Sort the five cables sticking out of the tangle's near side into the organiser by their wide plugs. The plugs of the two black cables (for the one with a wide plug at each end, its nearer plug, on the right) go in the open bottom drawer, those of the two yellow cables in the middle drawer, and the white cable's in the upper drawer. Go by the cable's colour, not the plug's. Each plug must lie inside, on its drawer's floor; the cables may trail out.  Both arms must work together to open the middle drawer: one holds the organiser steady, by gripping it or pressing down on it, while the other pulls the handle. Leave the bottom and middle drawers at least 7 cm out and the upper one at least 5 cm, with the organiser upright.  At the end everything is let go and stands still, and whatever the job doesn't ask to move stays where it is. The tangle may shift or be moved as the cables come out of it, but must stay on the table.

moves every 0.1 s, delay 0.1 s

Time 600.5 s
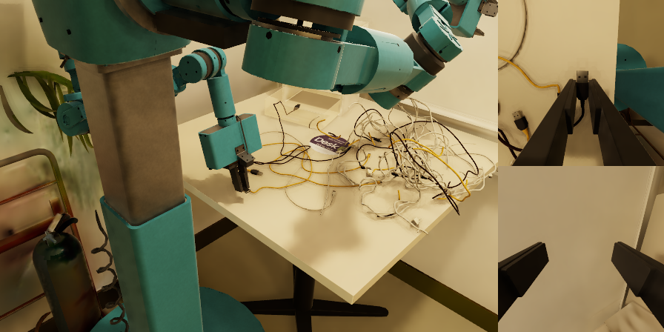C533 R654564530572543554470590470071e576551419 L498646455520596482428502431013e417607479

L500487500496500497490
L500491500497500498490
L500497500
hold
hold
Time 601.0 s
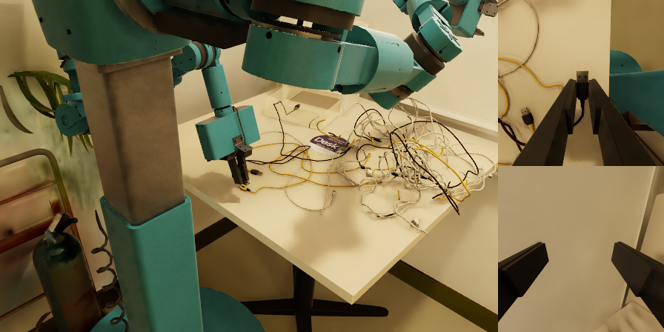C533 R654564530572543554470590470071e576551419 L498641455524594477428501431013e417607480

hold
L503502505501498501490e503499503
L512506519503493502490e510498514
L525510538505487501490e517496528
L535512558507481501490e523492539
L542510575508476501490e529487548
L547503589509473500490e533480554
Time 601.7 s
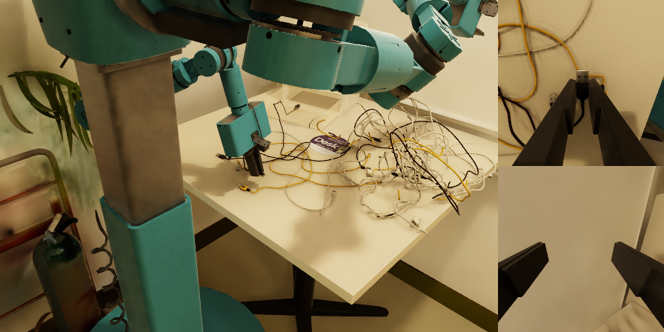C533 R654564530572543554470590470071e576551419 L509646475525596491448505415013e424604493

L549495599508470498490e534474557
L548485604507468495490e531469556
L543476604506469494490e529465552
L537470595504471493490e525464545
L529469581503475493490e520467537
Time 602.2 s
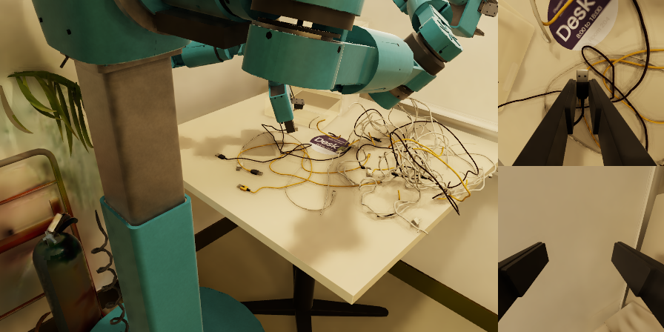C533 R654564530572543554470590470071e576551419 L534639528529594518505517402013e439590521

L520473562502482494490e514473527
L511483537501490496490e508484516
L504493513501496499490e503493506
L501498502
hold
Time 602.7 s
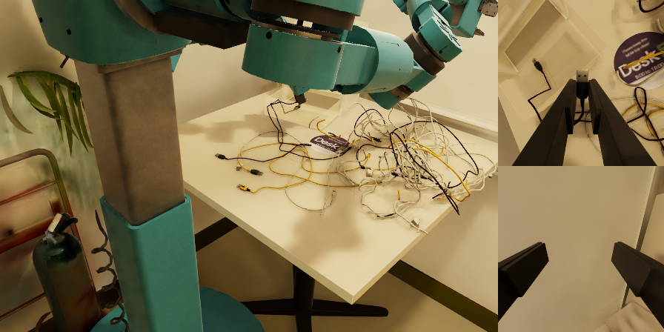C533 R654564530572543554470590470071e576551419 L541630550530591528530519406013e445580532

hold
hold
L502501503500498499490e500499501
L508503512500493497490e504495502
L514504524500486495490e508489503
L518504533501482493490e512485504
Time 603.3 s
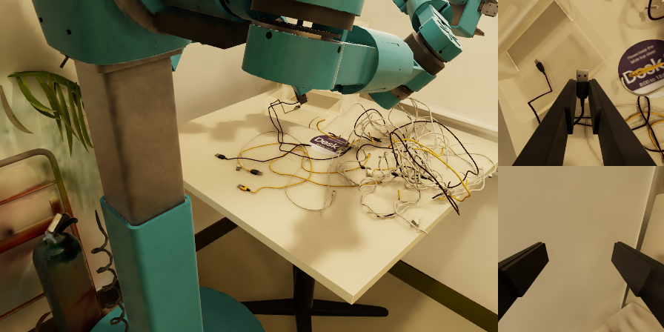C533 R654564530572543554470590470071e576551419 L543631554531590530539517409013e446578532

L518503537501480492490e513482504
L516503538501480492490e513482504
L513501535501483492490e512483503
L509500528501487494490e508487503
L505500518501493496490e506491501
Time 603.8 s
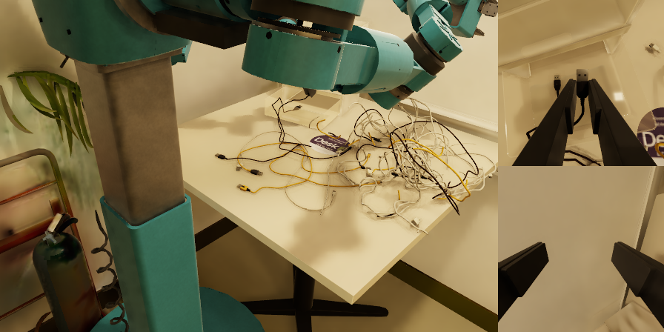C533 R654564530572543554470590470071e576551419 L552633573532585543570510429013e452570534

L502499506e501498501
hold
hold
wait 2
L500506500
L500511500
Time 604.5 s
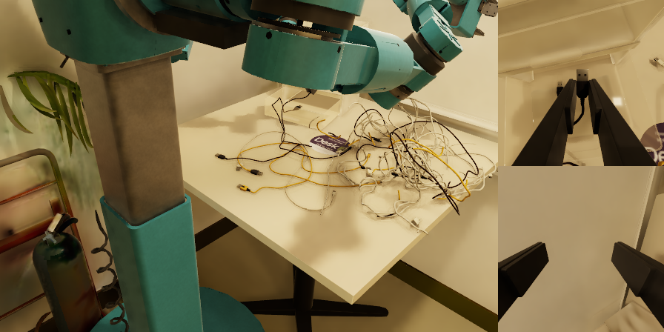C533 R654564530572543554470590470071e576551419 L553633577532583545573508432013e453568535

L499514500
L500514500
L500514500
L500513500
L499513500
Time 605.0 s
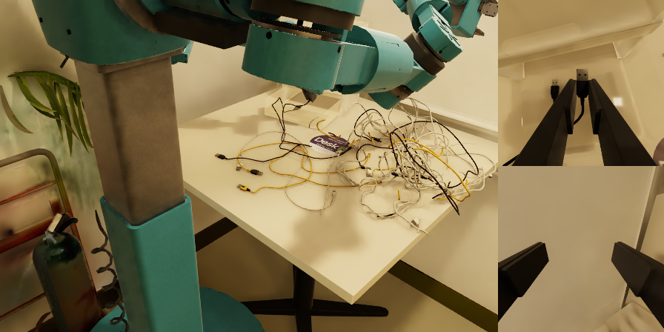C533 R654564530572543554470590470071e576551419 L553640577532583545573508432013e454569533

L499514499
L500514499e505495498
L500513500e506494497
L500508501
L500506500
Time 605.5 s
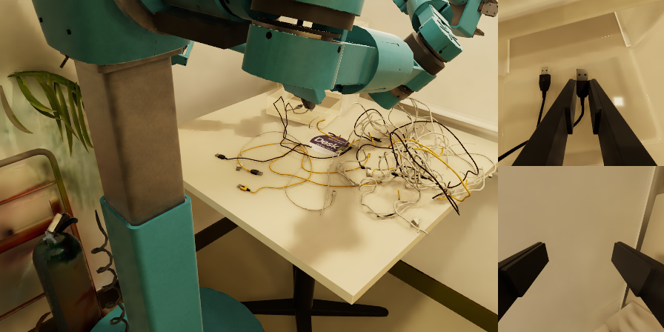C533 R654564530572543554470590470071e576551419 L552648577532583545573508432013e455568532

L500507500
L500504500500500501520
L500500500500500501520
L500499500500500500512
hold
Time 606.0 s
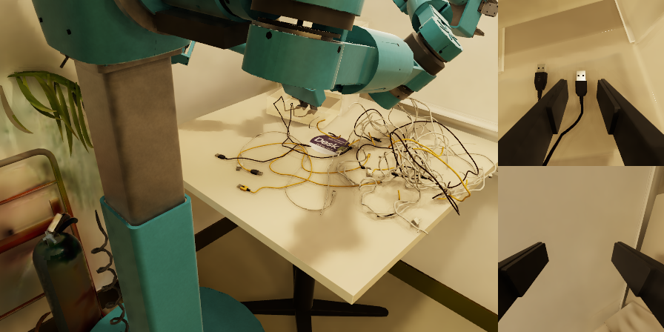C533 R654564530572543554470590470071e576551419 L553649577532584545573509432032e456567531

hold
hold
L500494500501499499504
L500488500502499497500
L499487501502499497500
L498488502502499498500
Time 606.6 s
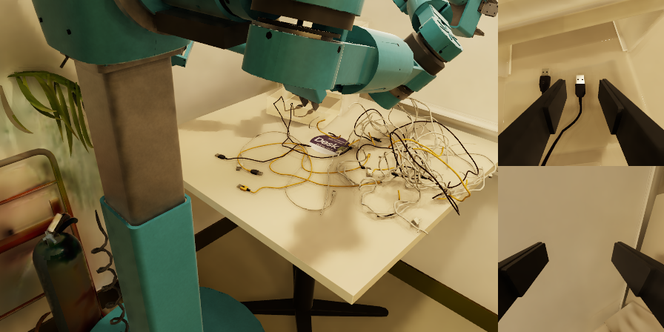C533 R654564530572543554470590470071e576551419 L553646577534582547574508433036e453570532

L499489501502499498500
L498489502504498495510
L497488503507497493510
L496492502506497494500
L497492502506497494509e488517493
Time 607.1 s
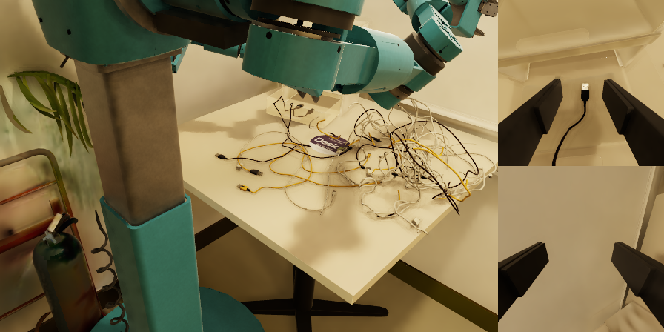C533 R654564530572543554470590470071e576551419 L552639578538574555577507437045e448576534

L496489503508496493509e487519491
L496492500506497494500
L497491501506498494509
L496489503508496492509
L497492502507497494500
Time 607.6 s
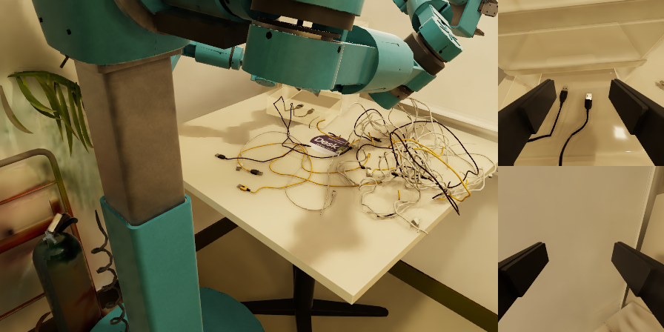C533 R654564530572543554470590470071e576551419 L551632579544560567582504443061e442583531

L497491502506498494509e492512490
L496487503507496492509e492513488
L496493501506496494500
L499497500503499498500
hold
